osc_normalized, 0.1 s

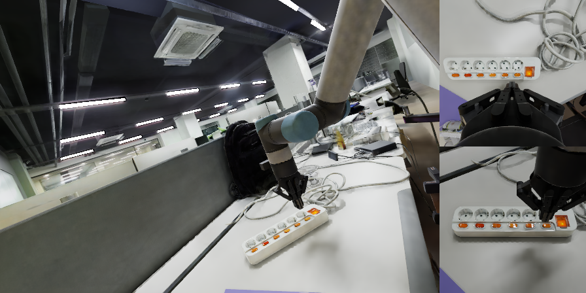R 467 -97 108, 0 0 -100, -54 -84 0, 1. Camera 181 413 407, 72 -69 -5, -66 -65 -38

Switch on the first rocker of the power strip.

[0.000, 0.000, 0.000, 0.000, 0.000, 0.000, 0.99]
